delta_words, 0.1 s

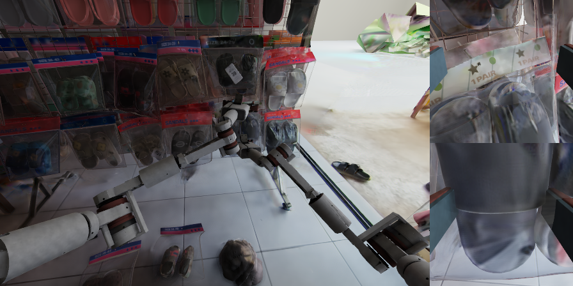R 95 482 743, -22 31 92, 97 6 21, 63. L 122 298 765, 32 14 94, 95 0 -32, 78. Base. Camera 1015, 0 55 83, 100 0 0

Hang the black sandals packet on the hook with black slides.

R away 2 tipaway 0 close 41 L right 0 tipaway 0 B500500500
